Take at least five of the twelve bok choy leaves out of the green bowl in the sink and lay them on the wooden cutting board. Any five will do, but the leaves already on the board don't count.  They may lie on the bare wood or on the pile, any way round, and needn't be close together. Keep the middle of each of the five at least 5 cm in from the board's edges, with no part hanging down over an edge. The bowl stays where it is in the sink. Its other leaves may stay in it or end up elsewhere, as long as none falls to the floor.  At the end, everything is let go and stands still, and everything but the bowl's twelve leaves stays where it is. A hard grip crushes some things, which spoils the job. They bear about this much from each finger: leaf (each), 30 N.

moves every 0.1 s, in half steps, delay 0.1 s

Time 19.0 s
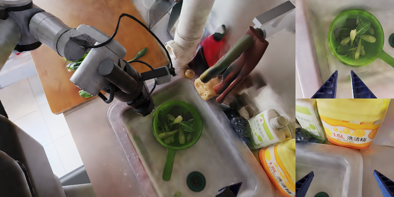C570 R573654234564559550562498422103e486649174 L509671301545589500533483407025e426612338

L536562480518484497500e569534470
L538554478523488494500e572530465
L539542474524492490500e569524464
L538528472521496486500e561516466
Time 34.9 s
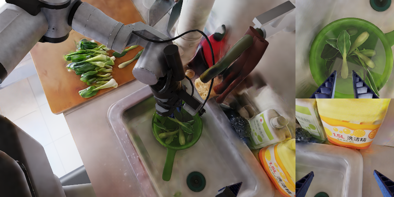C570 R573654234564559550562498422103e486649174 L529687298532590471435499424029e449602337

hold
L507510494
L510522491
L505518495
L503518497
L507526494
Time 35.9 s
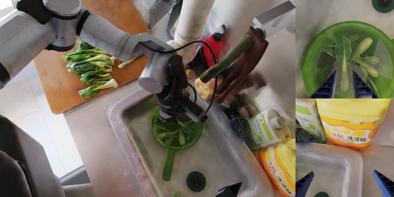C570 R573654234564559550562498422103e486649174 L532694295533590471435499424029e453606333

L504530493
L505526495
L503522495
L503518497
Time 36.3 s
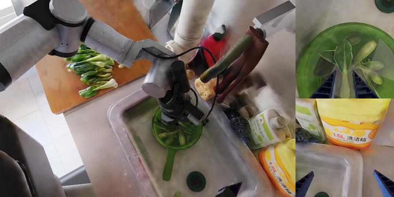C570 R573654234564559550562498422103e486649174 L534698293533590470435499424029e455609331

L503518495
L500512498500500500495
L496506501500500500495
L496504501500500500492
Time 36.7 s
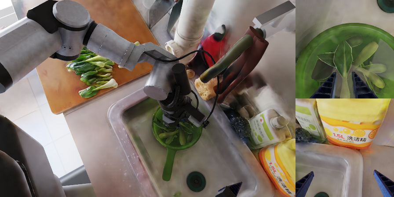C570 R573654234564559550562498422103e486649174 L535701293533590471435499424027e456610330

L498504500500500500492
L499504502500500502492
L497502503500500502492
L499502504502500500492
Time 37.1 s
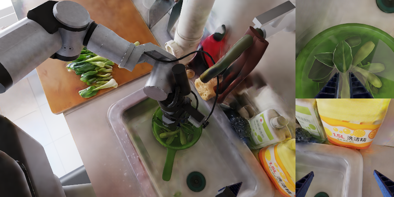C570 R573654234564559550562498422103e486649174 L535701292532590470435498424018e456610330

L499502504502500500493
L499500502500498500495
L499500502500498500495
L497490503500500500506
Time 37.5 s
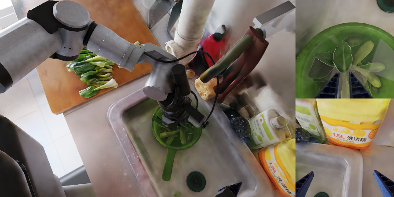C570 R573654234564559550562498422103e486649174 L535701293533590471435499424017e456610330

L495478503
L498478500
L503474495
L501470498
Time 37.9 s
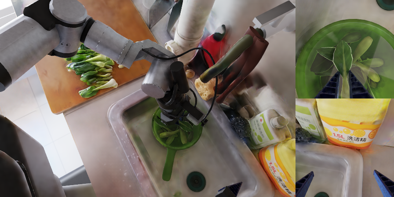C570 R573654234564559550562498422103e486649174 L533698294532590471435499424017e454608331

L500466500
L501474498
L501476498
L500470498
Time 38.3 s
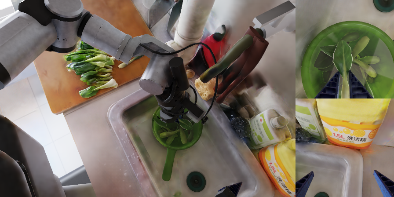C570 R573654234564559550562498422103e486649174 L532694295532590471435499424017e453606333

L504476499
L505488495
L503494495
L503496495
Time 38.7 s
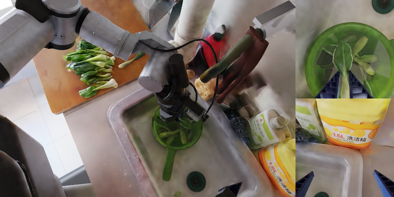C570 R573654234564559550562498422103e486649174 L532691295532590471435499424017e453604334

L503496495
L503496495
L503496497
L503496497
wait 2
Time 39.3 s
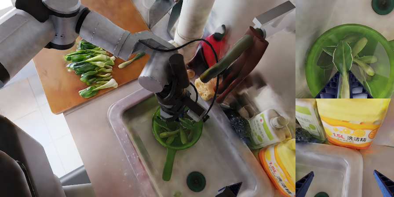C570 R573654234564559550562498422103e486649174 L532691295533590471435499424017e453604334

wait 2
L497494503499498502500e497498503
L484474510495488505500e483492513
L467450525494478508500e461482525
L447430536492472510500e443474533
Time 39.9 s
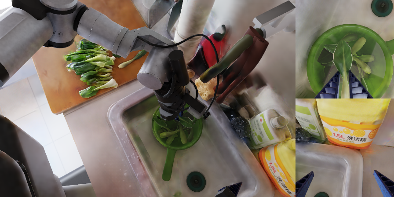C570 R573654234564559550562498422103e486649174 L530686296532590471440496420017e450603336

L432414542495466512500e430468534
L422406551501464512500e424460532
L413406553505466513500e423452528
L407410555511466512500e423448522
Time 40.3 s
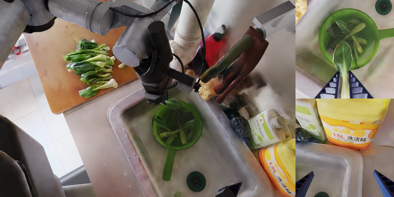C570 R573654234564559550562498422103e486649174 L516668306530593478464490407017e436595342

L408422553517470510500e429448514
L416436544518476508500e440454507
L432454534516482506500e455464503
L457474519512490505500e473478501
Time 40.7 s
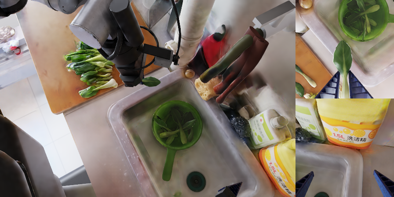C570 R573654234564559550562498422103e486649174 L498652317527596495485499401017e423585345

L481492507505496503500e490490501
L494498501
L499500502
hold
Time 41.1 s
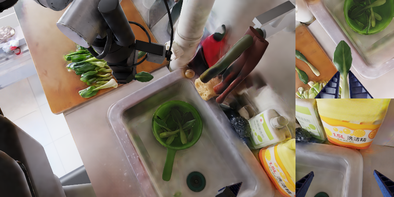C570 R573654234564559550562498422103e486649174 L494650318525597499488502401017e420583345

hold
L503508512498494499500e494502500
L513526544493474496500e484508500
L515550591490450494500e473516499
L502574636490434494500e464520495
L475590669495426495500e457520494
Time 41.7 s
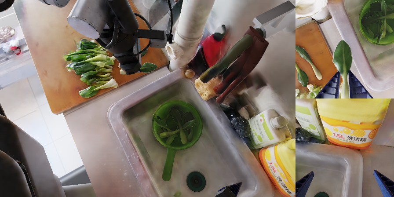C570 R573654234564559550562498422103e486649174 L498657331530595501513497401017e416585345

L441594689502424500500e457518493
L417586682508432500500e461514492
L410568649511448501500e465508492
L431542592507468502500e478504495
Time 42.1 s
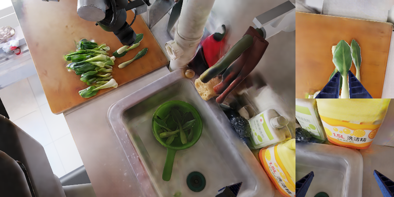C570 R573654234564559550562498422103e486649174 L486674367528594518559498419016e408588344

L470516537502488501500e493502498
L494504510
hold
hold
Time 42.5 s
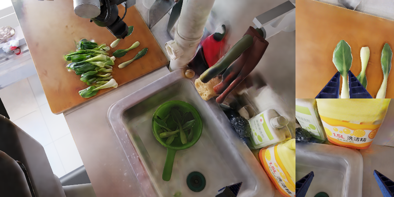C570 R573654234564559550562498422103e486649174 L480678376525594523567500425016e406589343

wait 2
L500510500
L500520500
L498516499
L498514499
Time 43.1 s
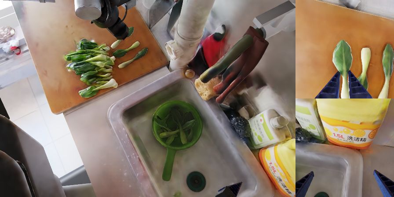C570 R573654234564559550562498422103e486649174 L480680376526594523566500425016e406590343

L498518500
L498516499
L498512499
L498514500
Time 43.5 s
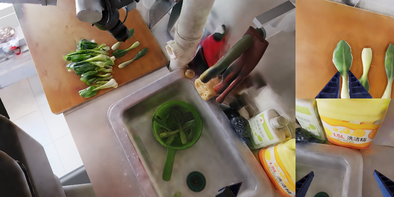C570 R573654234564559550562498422103e486649174 L481683376526594523566500425016e406592343

L498512499500498500514
L498506500500498500512
L498502499498500500507
hold
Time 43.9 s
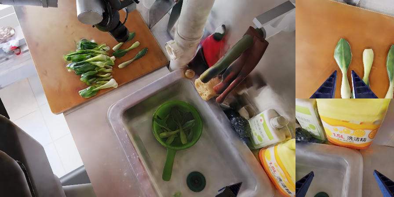C570 R573654234564559550562498422103e486649174 L481684376526594523567500426028e406593343

hold
hold
L500488500
L500476500
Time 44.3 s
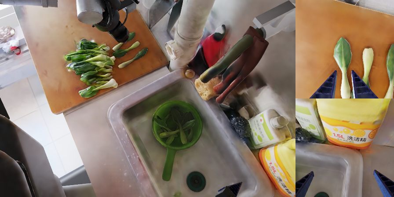C570 R573654234564559550562498422103e486649174 L480684376525594522567500426028e406592343

L500474502
L500474500
L500472500
L500478500
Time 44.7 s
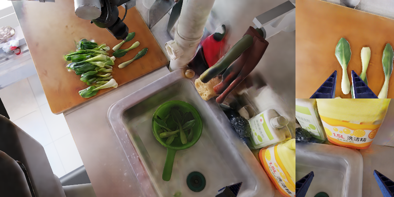C570 R573654234564559550562498422103e486649174 L480679376526594522567500426028e406590343

L500490500
hold
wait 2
L508498490e502500500
L527500460495502497500e509506502
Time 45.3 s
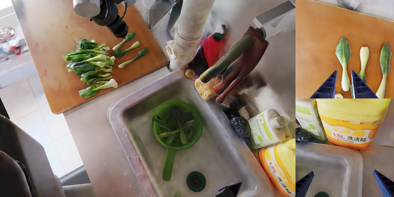C570 R573654234564559550562498422103e486649174 L480677375525594522567500426028e406588343

L555500416490504492500e515514502
L571498376485506489500e523520502
L582490347484510487500e534524504
L582482328482510488500e540524504
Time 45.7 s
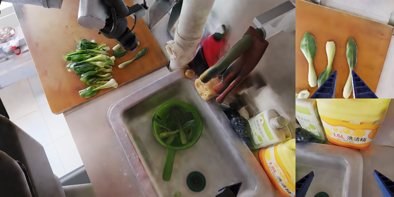C570 R573654234564559550562498422103e486649174 L492676356531594515566490425028e410591344

L574470316482512486500e546524503
L560462317484514486500e548520500
L541458324484514487500e549516500
L524456343487514489500e547512498
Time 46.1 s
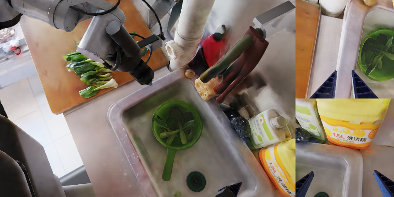C570 R573654234564559550562498422103e486649174 L506670320540592501559474424028e419595344

L512460369489514490500e541508498
L504470402492510492500e532506498
L500482442495506495500e520504499
L498492476e510502499
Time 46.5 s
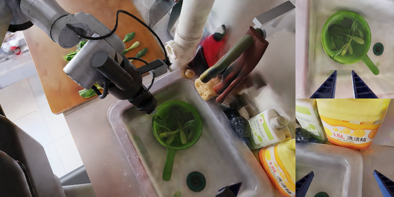C570 R573654234564559550562498422103e486649174 L508663296546588491552465422028e426597344

L500498494
hold
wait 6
L501502498499498502500e504502499
L506510492493492506500e516506498
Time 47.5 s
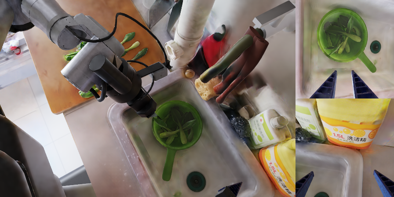C570 R573654234564559550562498422103e486649174 L508662294546588490551465422028e427598343

L515518486487484507500e528508495
L524526479483476513500e541510491
L528534472480470518500e557512487
L531538467481466521500e568510483
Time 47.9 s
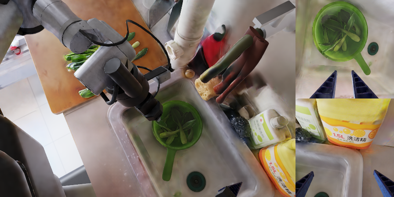C570 R573654234564559550562498422103e486649174 L511667290540590487565461434028e434599342

L532544463482462525500e576508476
L534546464485458529500e583502470
L531546469491458529500e586494465
L533544475497456528500e587486459
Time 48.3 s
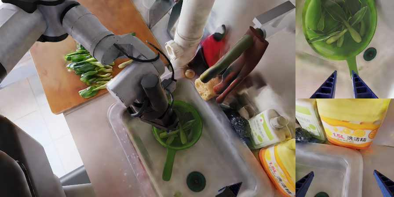C570 R573654234564559550562498422103e486649174 L517676282526595484587469462028e450600337

L532542481502454524500e583482454
L535536493507454521500e580476450
L536530503511456518500e573472446
L538522513516458513500e567472446
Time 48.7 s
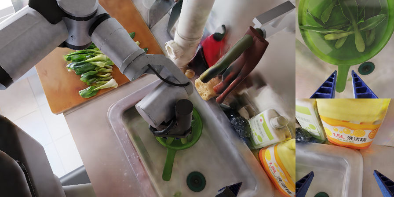C570 R573654234564559550562498422103e486649174 L524685278513599492599486495028e467597327

L538514519518462508500e556472446
L537506522517466504500e545474451
L535500522515472500500e535476460
L527498518512478499500e525482469
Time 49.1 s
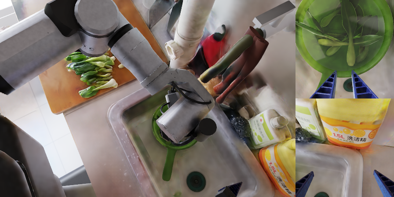C570 R573654234564559550562498422103e486649174 L531687281508599507597491521028e477592317

L516498513508488500500e515490480
L505498505e506496492
hold
hold
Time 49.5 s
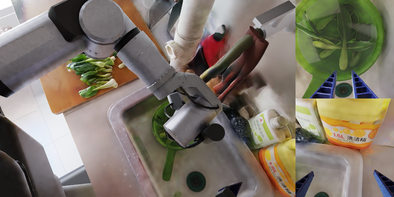C570 R573654234564559550562498422103e486649174 L534687283507599512595490528028e480590314

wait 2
L500512500
L500524502
L499524504
L499526504
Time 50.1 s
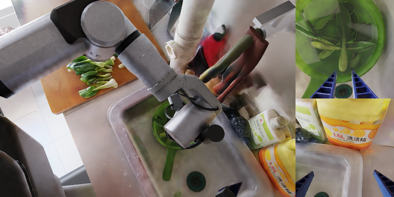C570 R573654234564559550562498422103e486649174 L534689283508599512595489528028e481591313

L501528504
L497532505
L497524505
L499524502
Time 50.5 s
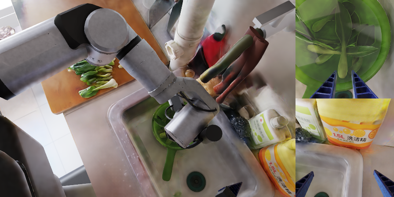C570 R573654234564559550562498422103e486649174 L534694284508599512595489528028e481594312

L501528504
L499532504
L497524505
L499520502
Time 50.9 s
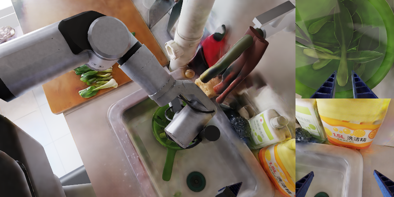C570 R573654234564559550562498422103e486649174 L535699285508599512595489528028e481597310

L499522502
L499522502
L499520504
L499512502500498500495
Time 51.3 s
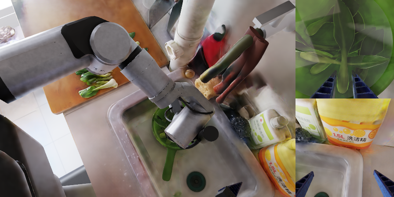C570 R573654234564559550562498422103e486649174 L535703285508599512595489528028e481599309

L496506501500498500495
L498504500500500500492
L498504500500500500492
L498504500500500500492
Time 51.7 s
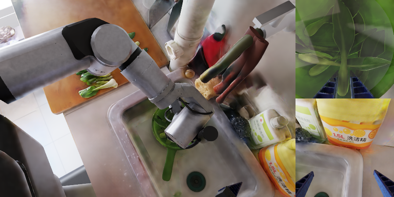C570 R573654234564559550562498422103e486649174 L535704285508599512595489528019e481600309

L498504499498500500492
L498502500498500500493
L498500500500500500495
L500500500500500500495
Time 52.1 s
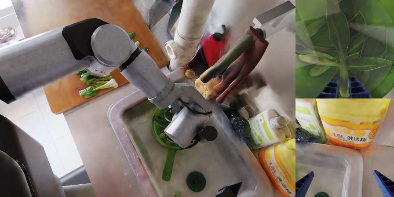C570 R573654234564559550562498422103e486649174 L535704285508599512595489528016e481600309

L498488499500500500506
L495476497
L497476497
L499476496
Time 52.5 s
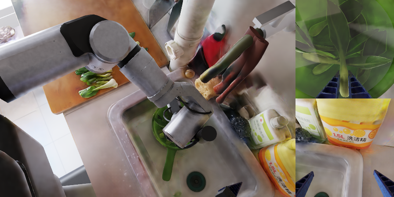C570 R573654234564559550562498422103e486649174 L534702285507599512595490528016e480599310

L497472497
L499468494
L499476494
L497476495
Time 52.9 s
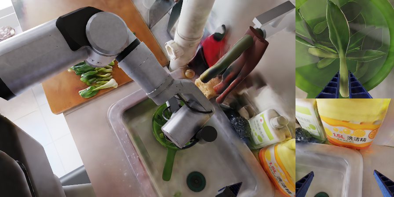C570 R573654234564559550562498422103e486649174 L533697284507599512595490528016e480595312

L495472495
L499478496
L501488498
L502496500
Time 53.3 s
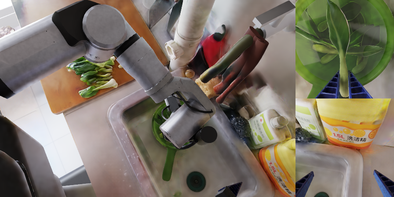C570 R573654234564559550562498422103e486649174 L532693283507599512595490528016e480593313

L502496500
L502496500
L502496501
hold
hold
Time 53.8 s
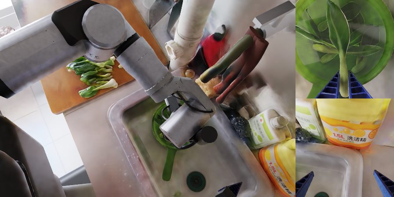C570 R573654234564559550562498422103e486649174 L532693283507599512595489528016e479593314

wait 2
L495500497498502500500e497502503
L483496492495510503500e487506516
L468490488489520505500e475514531
L457482486485528504500e461518547
L452472490484534500500e446520555
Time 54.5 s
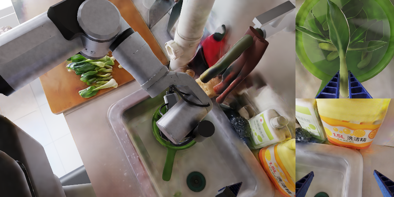C570 R573654234564559550562498422103e486649174 L528690282506600506598493518015e476594319

L451460496483540496500e435520560
L451450511485544491500e425518561
L453444527493544487500e416514559
L452440537500546484500e413508553
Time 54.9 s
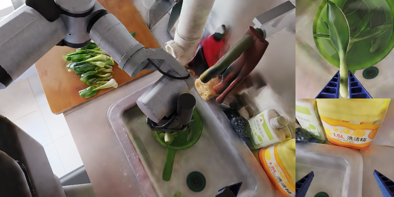C570 R573654234564559550562498422103e486649174 L518681284510599493599489488015e462597331

L454440547506544482500e411502548
L454444553510542483500e415496538
L455450551514538484500e423492530
L462458545515530488500e436490523
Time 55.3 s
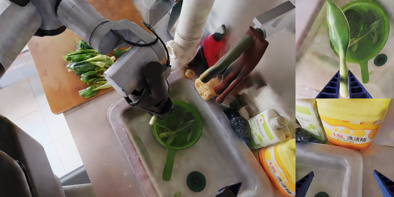C570 R573654234564559550562498422103e486649174 L509668295521598494587479455015e445597340

L469470533513524493500e454492514
L481484521509514496500e471494507
L492496508e486498503
hold
